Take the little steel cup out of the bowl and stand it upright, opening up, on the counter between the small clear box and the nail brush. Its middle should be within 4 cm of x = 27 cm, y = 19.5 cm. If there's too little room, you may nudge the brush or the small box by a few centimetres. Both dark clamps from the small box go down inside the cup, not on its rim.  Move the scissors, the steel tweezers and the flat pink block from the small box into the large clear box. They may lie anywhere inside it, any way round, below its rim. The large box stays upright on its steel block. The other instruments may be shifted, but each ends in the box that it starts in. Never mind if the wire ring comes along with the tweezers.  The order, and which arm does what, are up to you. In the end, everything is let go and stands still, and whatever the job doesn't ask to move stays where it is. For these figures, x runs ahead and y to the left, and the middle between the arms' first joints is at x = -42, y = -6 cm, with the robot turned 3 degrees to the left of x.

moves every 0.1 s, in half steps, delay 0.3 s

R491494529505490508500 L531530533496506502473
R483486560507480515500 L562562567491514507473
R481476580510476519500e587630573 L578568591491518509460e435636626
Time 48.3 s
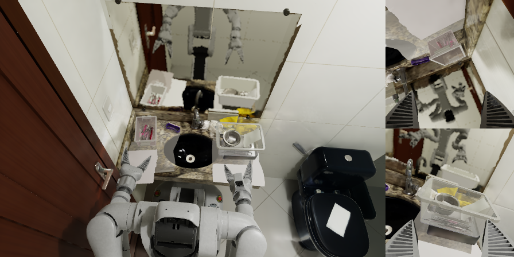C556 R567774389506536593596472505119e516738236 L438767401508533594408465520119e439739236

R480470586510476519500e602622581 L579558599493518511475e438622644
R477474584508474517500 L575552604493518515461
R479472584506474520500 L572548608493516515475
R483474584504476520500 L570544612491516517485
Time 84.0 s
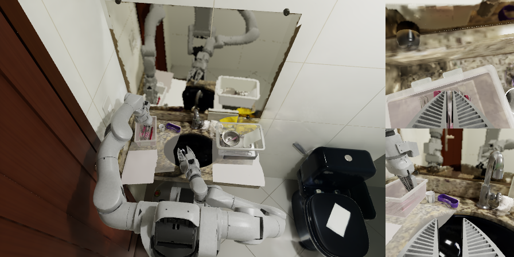C556 R495800425472536589596501529041e591764304 L435822478502596527598504480008e436696386

L502504496
L501504494
L501504494
L501502494
L501502494
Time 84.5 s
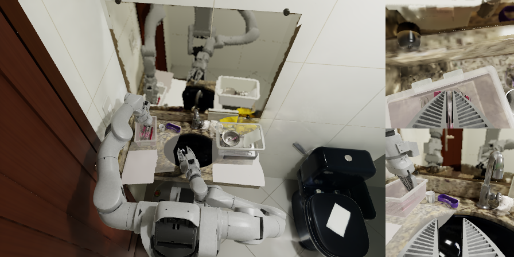C556 R495800425472536589596501529041e591764304 L435822478502596528598504480008e437696386

L501504494
L501504494
L501504494
L501504494498500500495
L501504494498500500495
L501504492498500498495
L499504492
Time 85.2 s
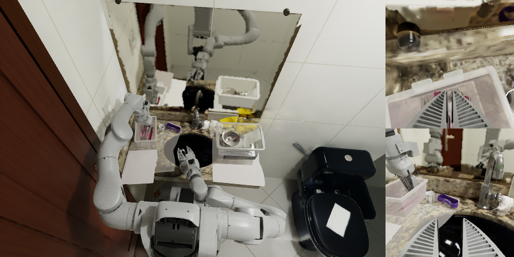C556 R495800425472536589596501529041e591764304 L435822478502596528598504480007e437696386

L499502494e506504499
L501502494498500500505e510506499
L502502496
L502504496
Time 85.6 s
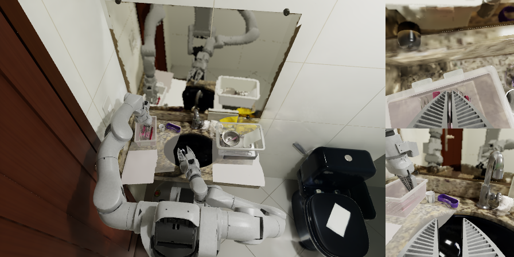C556 R495800425472536589596501529041e591764304 L435822478502596527598503480004e437696386

L502502496
L502502496
L502502496
L502504496
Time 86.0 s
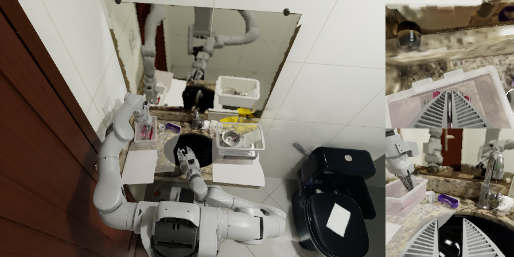C556 R495800425472536589596501529041e591764304 L435822478502596527598503480004e438697386

L502502496
L502502496
L502502496
L502502496
L502502496
L502502496
L502500496
L502496498
L502494498
L500490502
L500484504500500502500
L500478504
L500476502502500504500
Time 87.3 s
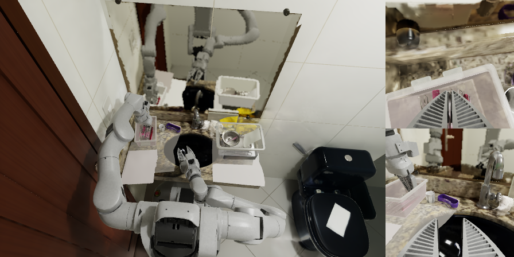C556 R495800425472536589596501529041e591764304 L435822477502596526598503480004e438696386

L502474504
L503480508e496486500
L503488508
L509490509
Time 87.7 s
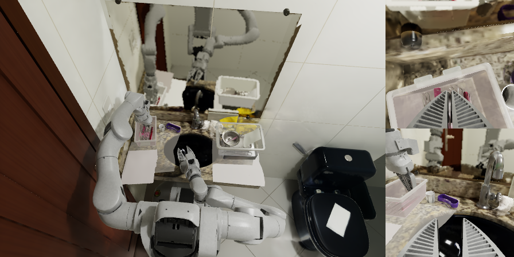C556 R495800425472536589596501529041e591764304 L434819476500597526598506479004e437693386

L509494507
L507496505
L505496506
L502496504
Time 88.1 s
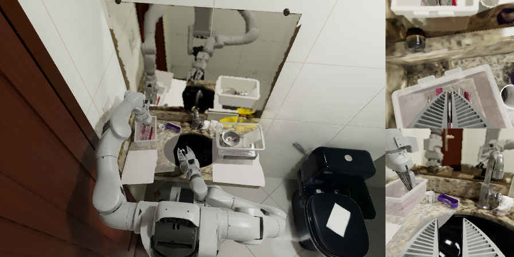C556 R495800425472536589596501529041e591764304 L434818477499596527598506480004e436692386

L502496504
hold
hold
hold
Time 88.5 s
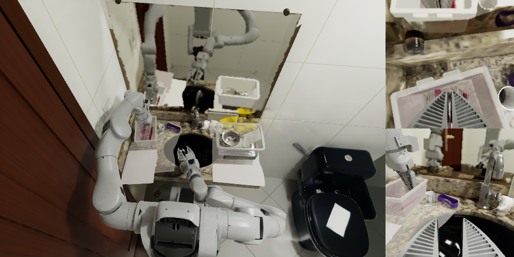C556 R495800425472536589596501529041e591764304 L435817477500596527598506480004e436691386

hold
L523456488497516510500
L548410476496530518500
L574390469500540518500
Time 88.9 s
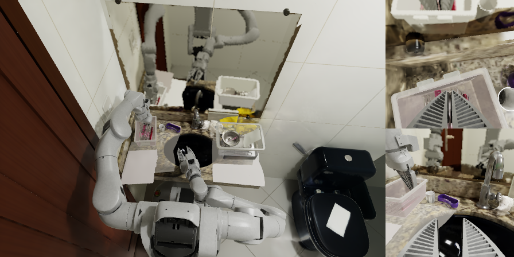C556 R495800425472536589596501529041e591764304 L435817478500596527598506480004e437690386

L581396465504542518500
L591412458507544513500
L601420457509544511500
L606432454511544509500
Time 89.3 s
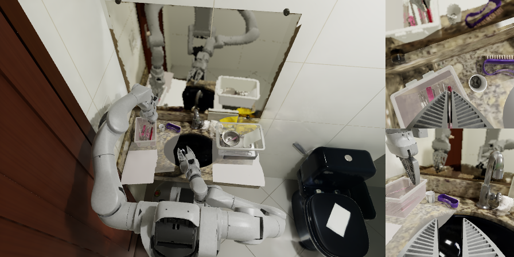C556 R495800425472536589596501529041e591764304 L445803471496597525591515460004e436677384

L610438454513544509500e486450477
L614448454513546507500e488462481
L606458448511546507500
L610462452510546505500
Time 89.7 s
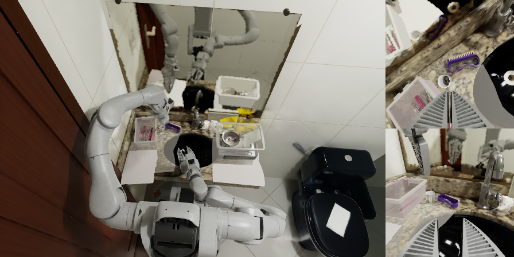C556 R495800425472536589596501529041e591764304 L466789462497595532573524436004e434661379

L621458459510548505500
L625462463508548503500
L627466465506550503500e536490495
L630470468506550503500e540498496
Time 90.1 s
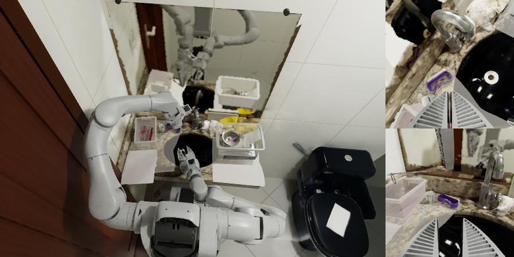C556 R495800425472536589596501529041e591764304 L488781452505592539549532418004e435655376

L624480467504546504500
L626482471504544504500
L632476474504544504500
L636478474506542501500
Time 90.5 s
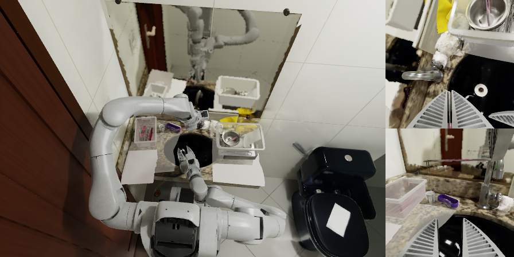C556 R495800425472536589596501529041e591764304 L514774446516591539518536409003e443652374

L638480474506540501500e571512488
L638490472506536499500
L636502468504532498500
L634514466502530496500
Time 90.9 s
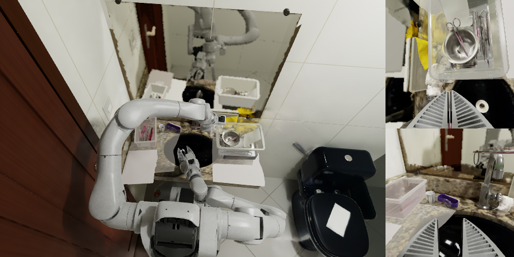C556 R495800425472536589596501529041e591764304 L539770441525590536490539409003e456652371

L636522466501530494500
L624546471499526492500
L612566472497522492500
L577580481497514494500
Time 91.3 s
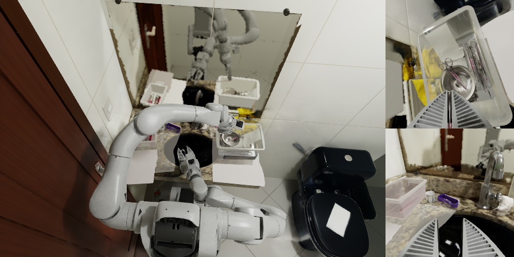C556 R495800425472536589596501529041e591764304 L565770436535588531471542414003e471659369

L549584488498510496500e527584510
L520574496498506498500e507570515
L503570494
L500538498
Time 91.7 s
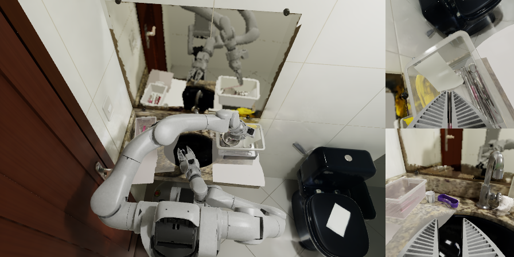C556 R495800425472536589596501529041e591764304 L584782433542587526462543418003e482672367

L502512500
L502500504502500500514
L502500504502500500512
L502500504502500500508
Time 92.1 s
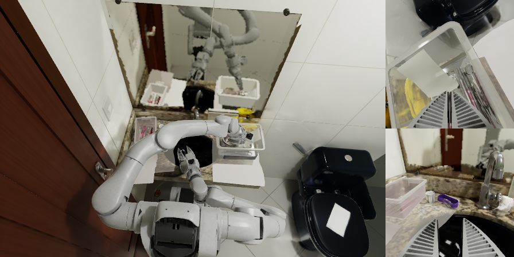C556 R495800425472536589596501529041e591764304 L585792432543587524461542418003e483681369

hold
hold
hold
hold
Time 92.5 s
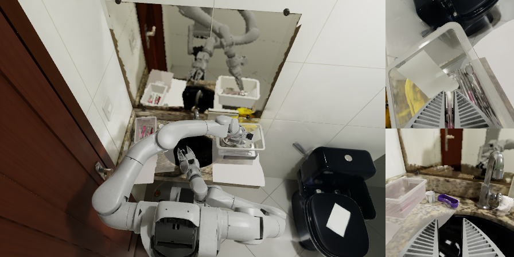C556 R495800425472536589596501529041e591764304 L585792432543587524461542418014e483680369

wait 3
L470458499496498504500
L442416499495496508500
L407412512495492514500
L385432518494490519500
L373452519492488521500
L369464522492488523500
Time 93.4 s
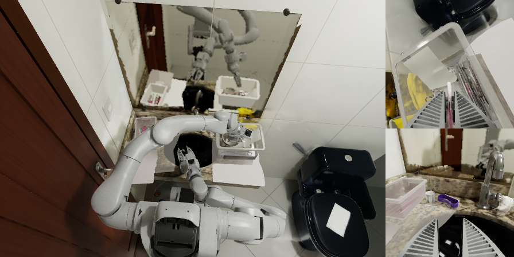C556 R495800425472536589596501529041e591764304 L577784432539589523461538417014e479673370

L369474522492488523500e459468508
L371478521492488521500e459476510
L369488520492486521500
L367492522492488521500
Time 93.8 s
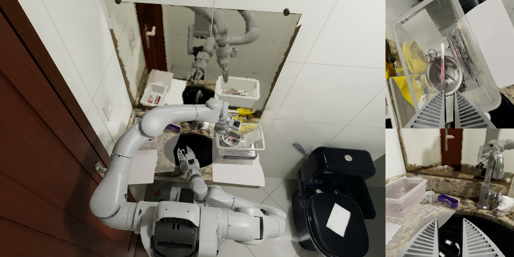C556 R495800425472536589596501529041e591764304 L552776435523595520462528412014e471662371

L371496519492490519500
L373500521493490517500
L375512521495490516517
L378522523495492514517
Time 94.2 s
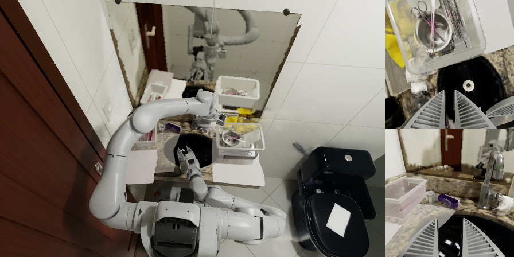C556 R495800425472536589596501529041e591764304 L526774439506599516466517407014e464658372

L380530523493492515510
L380532527493492515500
L382532529493494513500
L382530529493494511500
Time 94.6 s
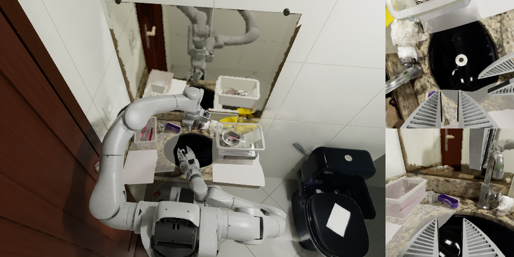C556 R495800425472536589596501529041e591764304 L500778444494599513471510405029e458657374

L380530531495494510500
L380530531497494508500
L382532529497496506500
L380534529495496507500e475528514
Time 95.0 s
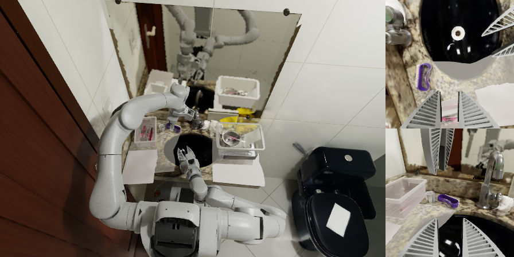C556 R495800425472536589596501529041e591764304 L475784451483598509475504403030e452661378

L384546530494496505500e479540516
L396552531
L412560524
L426562521498498496500
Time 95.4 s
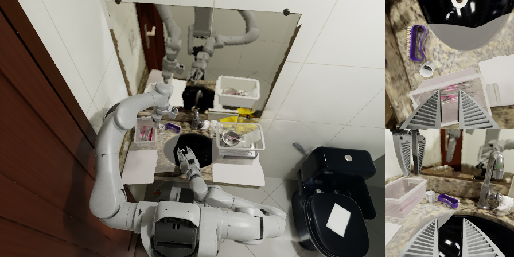C556 R495800425472536589596501529041e591764304 L450790458477597506478501402030e446667381

L447562515497498494500
L461560512497498494500
L480538502
L496516496
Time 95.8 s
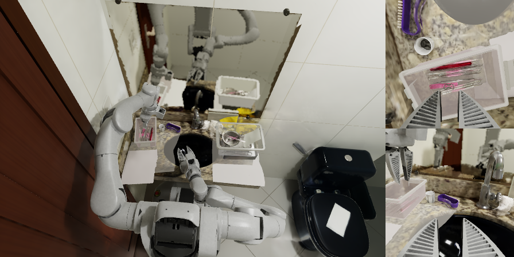C556 R495800425472536589596501529041e591764304 L434801464478597505479501402030e442676384

hold
hold
hold
hold
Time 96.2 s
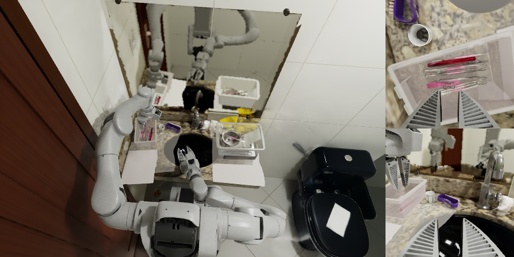C556 R495800425472536589596501529041e591764304 L430807465480598504480500402030e441683385

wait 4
L492530501
L482560504498496500500
L482566502
L488556497
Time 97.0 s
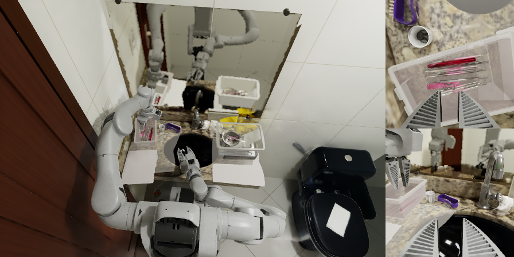C556 R495800425472536589596501529041e591764304 L430808465480598504480500402030e441684385

L494538497
L496528496
L500514496
L500506498
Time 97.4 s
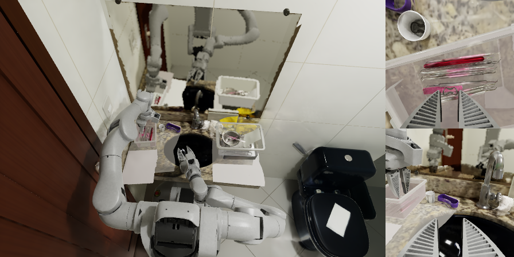C556 R495800425472536589596501529041e591764304 L427818466480598503482500402030e444695386

L500500500500498500490
L500500498500498500490
L500500498500500500495
L500500500500500500495
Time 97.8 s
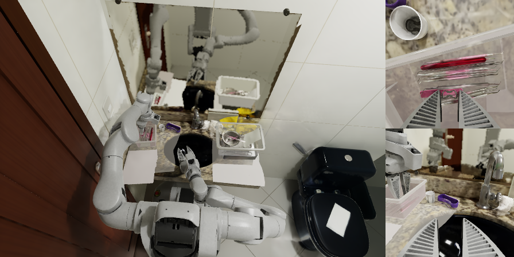C556 R495800425472536589596501529041e591764304 L427820466480598503482499402028e444698386

L500500500500500500495
L502490498500500500505
L506480497
L506452503
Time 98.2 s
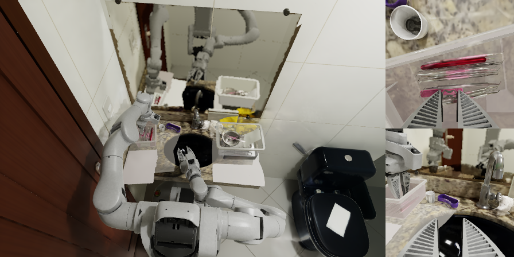C556 R495800425472536589596501529041e591764304 L427820466480598503482500402026e444697386

L512432503
L506450503
L500478504
L498496498
